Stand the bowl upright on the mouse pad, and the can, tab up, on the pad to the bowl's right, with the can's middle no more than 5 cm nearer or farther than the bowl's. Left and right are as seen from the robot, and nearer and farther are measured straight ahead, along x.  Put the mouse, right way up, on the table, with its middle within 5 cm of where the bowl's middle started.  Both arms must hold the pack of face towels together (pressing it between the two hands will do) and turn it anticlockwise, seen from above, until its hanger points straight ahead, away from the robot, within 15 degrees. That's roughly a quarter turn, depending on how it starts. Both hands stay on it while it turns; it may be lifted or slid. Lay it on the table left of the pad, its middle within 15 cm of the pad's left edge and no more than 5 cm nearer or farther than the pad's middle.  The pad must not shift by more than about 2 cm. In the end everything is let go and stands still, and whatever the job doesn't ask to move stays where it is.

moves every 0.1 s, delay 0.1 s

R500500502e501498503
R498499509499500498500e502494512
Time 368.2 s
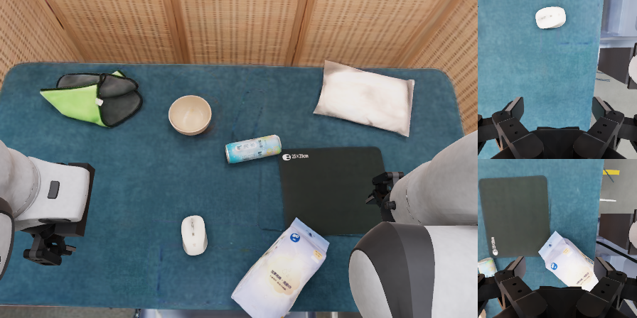C568 R559641276502600501501501400085e557559158 L432642280499600501499501400085e432559160

R495499521499499497500e504488526
R491501533498499495500e505483541
R488504541498499494500e504482552
R484507548498498493500e502484560
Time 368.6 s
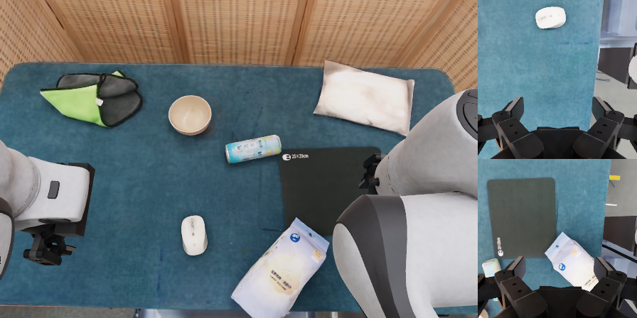C568 R557641285507600500502500400085e558555168 L432642280499600501499501400085e432559160

R478512554499497492500e498488567
R472519558499497491500e493493574
R466527560500497491500e487500577
R460533560500497491500e481508578
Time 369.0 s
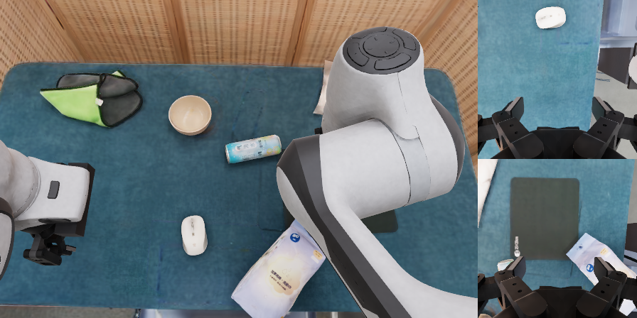C568 R547648308519598499507498400085e557551196 L432642280499600501499501400085e432559160

R456540557501496491500e476516575
R452546551501495492500e472523570
R451551544502495492500e469529562
R453552537502496493500e467533554
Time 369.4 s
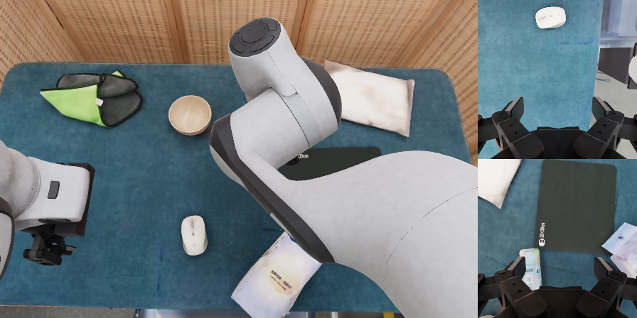C568 R528666329531595502513497401085e547558225 L432642280499600501499501400085e432559160

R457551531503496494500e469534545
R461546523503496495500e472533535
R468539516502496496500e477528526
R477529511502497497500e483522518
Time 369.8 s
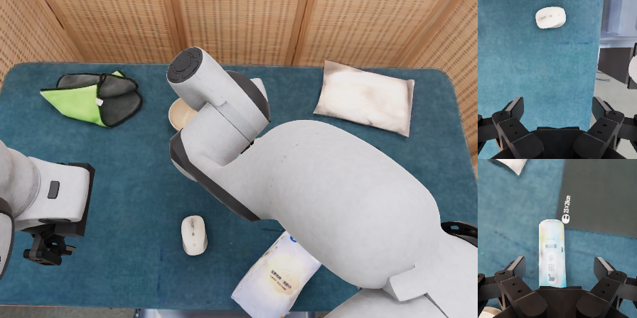C568 R510687340538592507520499402085e535571243 L432642280499600501499501400085e432559160

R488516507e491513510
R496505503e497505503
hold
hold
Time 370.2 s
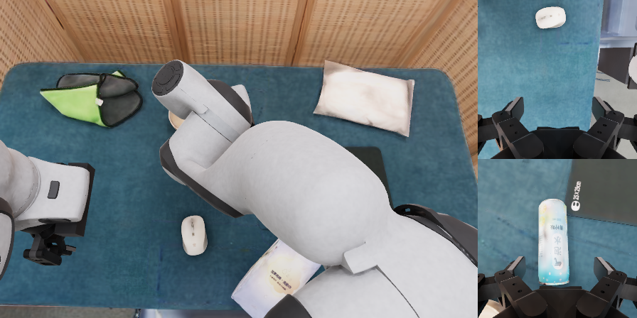C568 R505693343540591509522500402085e531576247 L432642280499600501499501400085e432559160

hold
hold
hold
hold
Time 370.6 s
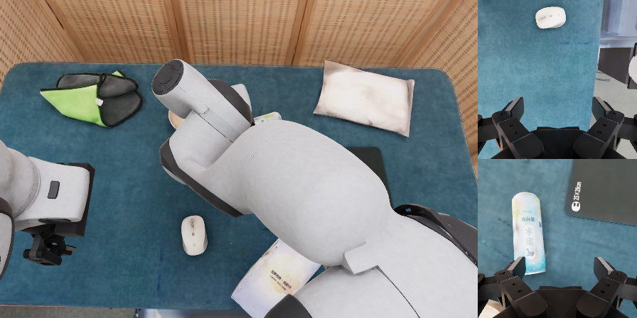C568 R505693343540591509521500402085e531576247 L432642280499600501499501400085e432559160

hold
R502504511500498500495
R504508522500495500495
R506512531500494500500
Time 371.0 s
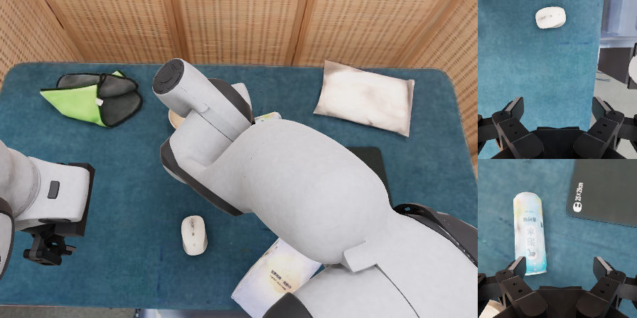C568 R506694345539591510524500403082e531577248 L432642280499600501499501400085e432559160

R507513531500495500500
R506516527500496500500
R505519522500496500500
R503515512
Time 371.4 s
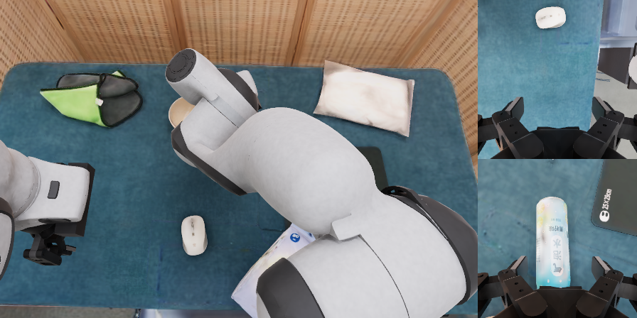C568 R509700356539591512531499405080e531584255 L432642280499600501499501400085e432559160

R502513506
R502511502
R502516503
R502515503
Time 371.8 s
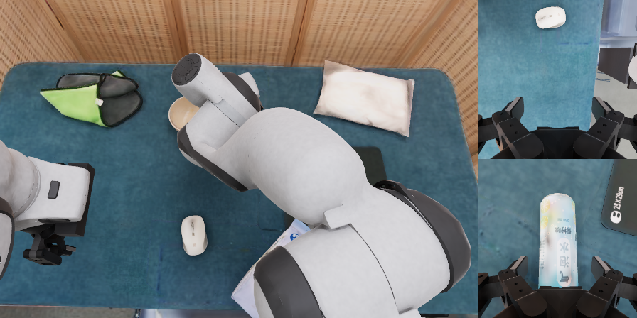C568 R510706358539591512532499405080e531588257 L432642280499600501499501400085e432559160

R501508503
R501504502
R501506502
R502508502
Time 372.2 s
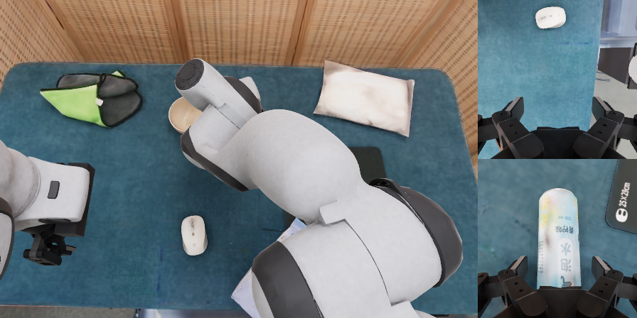C568 R511709359539591512532499405080e531591259 L432642280499600501499501400085e432559160

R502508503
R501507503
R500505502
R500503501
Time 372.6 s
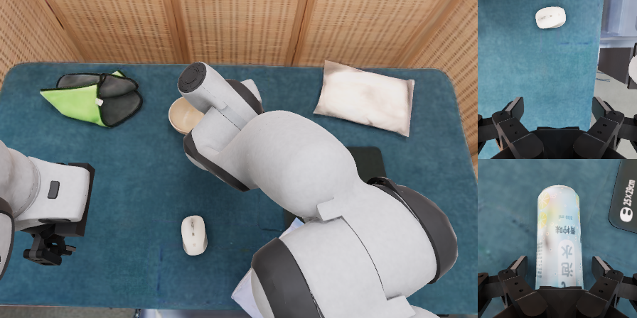C568 R512712359539591512532499405080e531592260 L432642280499600501499501400085e432559160

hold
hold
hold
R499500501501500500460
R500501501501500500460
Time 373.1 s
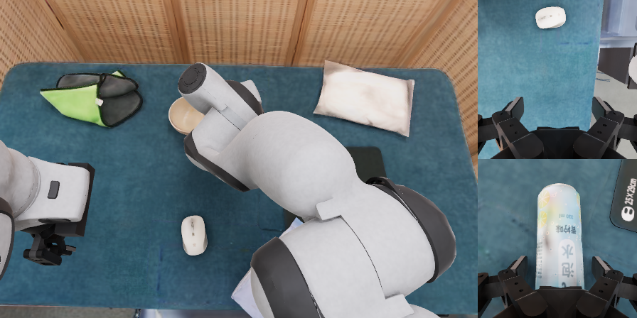C568 R512713359539591512532499405078e531592260 L432642280499600501499501400085e432559160

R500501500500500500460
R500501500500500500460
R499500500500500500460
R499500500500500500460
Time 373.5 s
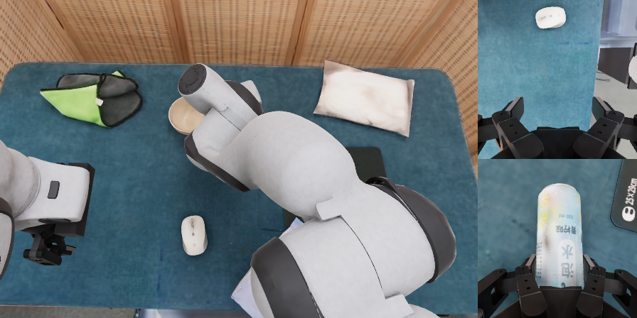C568 R512713359539591513532500405053e531592260 L432642280499600501499501400085e432559160

R499487500499500503460
R499473500499501506460
R501475500499500505490
R503489499
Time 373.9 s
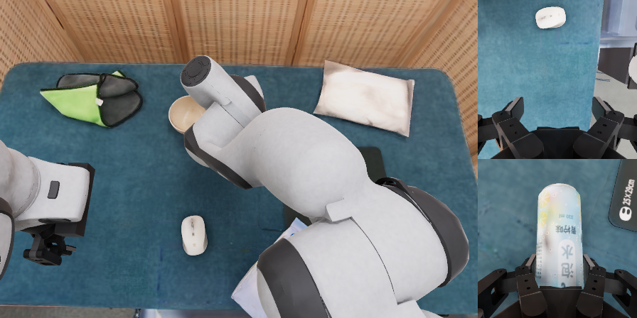C568 R511707360534593512531501405053e532590259 L432642280499600501499501400085e432559160

R499505497
R498503500
R500495502
R501495501
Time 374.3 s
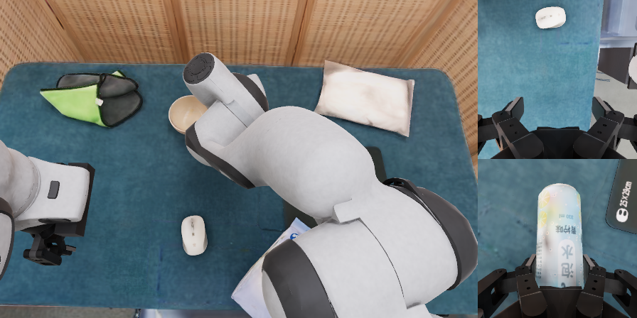C568 R511707359533594512532501405053e533588258 L432642280499600501499501400085e432559160

hold
hold
hold
hold
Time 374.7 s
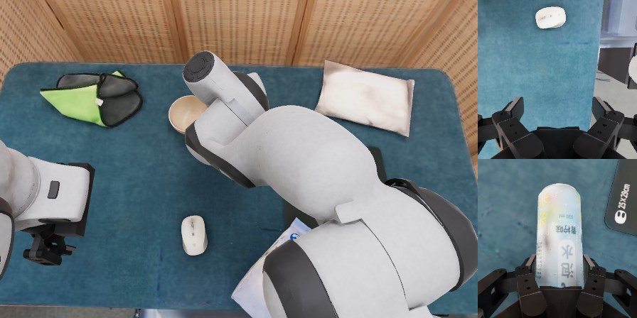C568 R512706359534593512532500405053e535587258 L432642280499600501499501400085e432559160

R500480500499502507490
R500460500497503515490
R508453496496502520490
R514464491495502519490
R517485485495501517490
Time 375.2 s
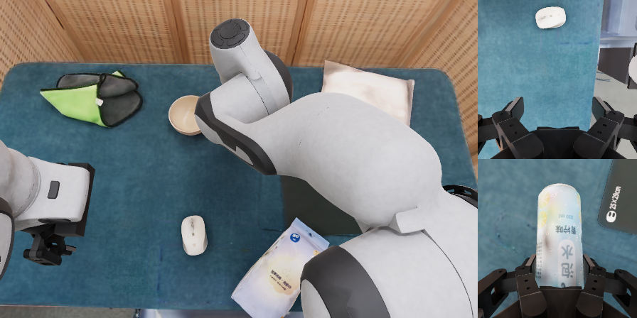C568 R514691359514599508527503404053e543579254 L432642280499600501499501400085e432559160

R519489486497501516490
R524491485498502514490
R526494483498501513490
R525499483497501512490
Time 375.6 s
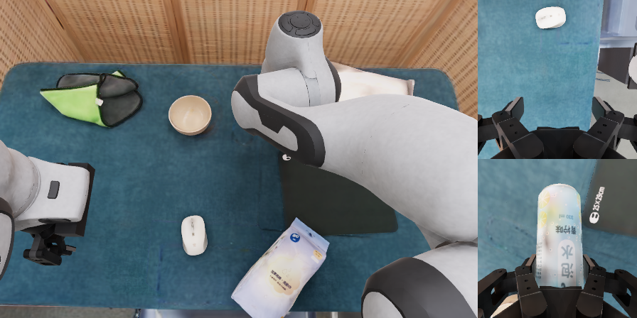C568 R523686353493600503524505403053e554571248 L432642280499600501499501400085e432559160

R525500484498501512490
R526499485498501512490
R525499485498502513490
R525499484498502513490
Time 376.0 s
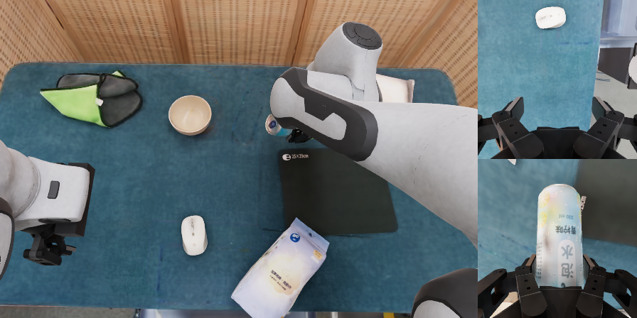C568 R534686347477597500521505402053e562568244 L432642280499600501499501400085e432559160

R526498484498501513490
R526498484498501512490
R525498485497501512490
R525498485498501513490
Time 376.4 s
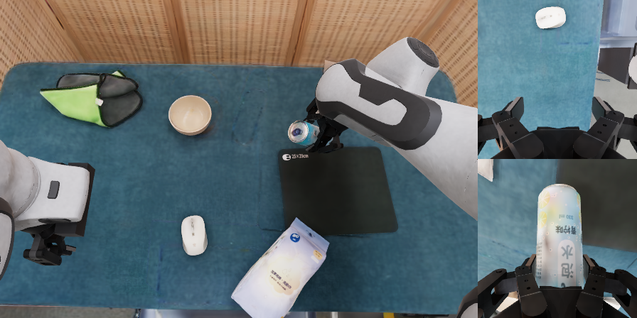C568 R546686340460592498518505402053e569566240 L432642280499600501499501400085e432559160

R525498485498501513490
R527498486498502512490
R525498486497502512490
R524498487498502513490
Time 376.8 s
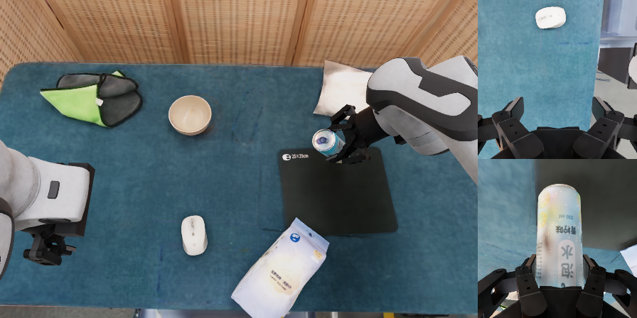C568 R558686333445584496515505401053e576566238 L432642280499600501499501400085e432559160

R526499487498501513490
R528499487498501513490
R526498488498501513490
R526498488498502511490
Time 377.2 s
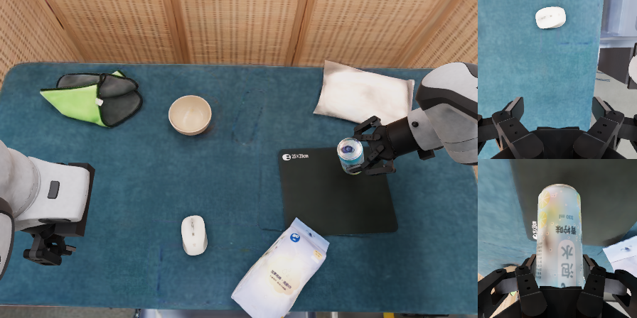C568 R569686327431572494512504401053e584569238 L432642280499600501499501400085e432559160

R526498487498502510490
R526499487499501510490
R526500488499501511490
R525503489498502512490
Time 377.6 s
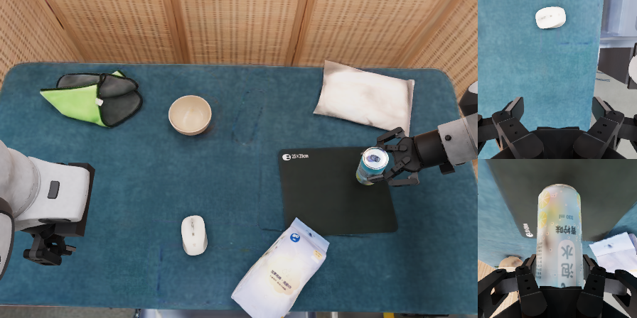C568 R581685321422562494510503401053e592573238 L432642280499600501499501400085e432559160

R520504491497502513490
R514503495498501510490
R506507499499500509490
R500508501499501508490
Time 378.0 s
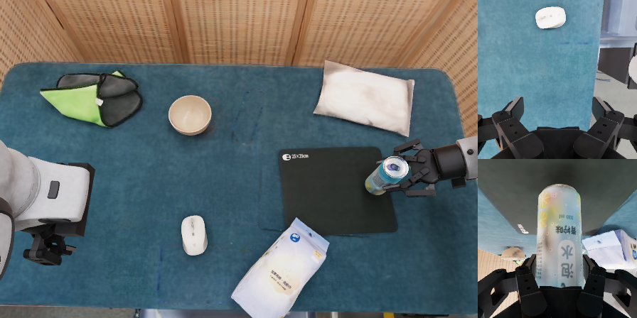C568 R589688317413549494507501400053e601580239 L432642280499600501499501400085e432559160

R499510501499501508490
R502509501499501506490
R501501501500501504490
R499501502
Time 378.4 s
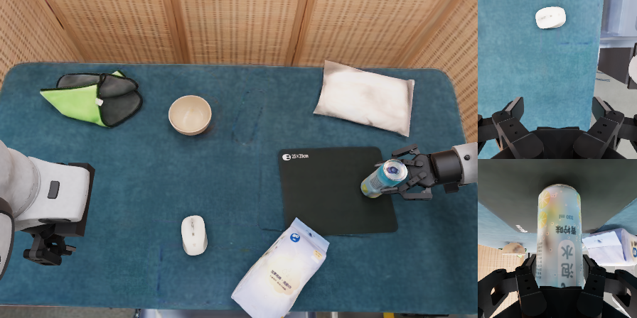C568 R589692316409541494506500400053e605585241 L432642280499600501499501400085e432559160

R498503501
R499506501
R499508501
R499505502
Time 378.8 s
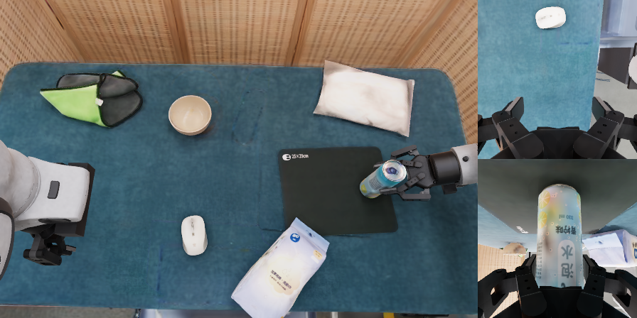C568 R589693316409540495506500400053e606587242 L432642280499600501499501400085e432559160

R499504501
R499504501
R499504501
R499504501
R499504501
R499504501
R499504501
R499503501
R499504501500500500532
R499505501500500500532
